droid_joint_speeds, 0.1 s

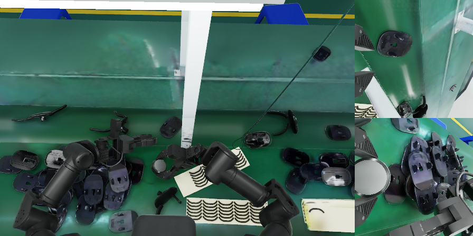R joints -39 -39 48 -119 -21 51 56, 380 41 99, -8 71 -70, 100 7 -3, 69. L joints -31 48 -32 -101 85 49 -2, 515 78 100, 40 -74 -54, -51 -67 54, 37. Camera 57 -32 1223, 45 0 -89, 2 -100 1

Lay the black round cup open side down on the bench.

[-0.98, 0.26, 1.20, 0.22, 0.74, 0.41, 0.53, 0.74, -0.21, -0.24, -0.43, -0.03, -1.14, -0.35, 0.19, 0.68]
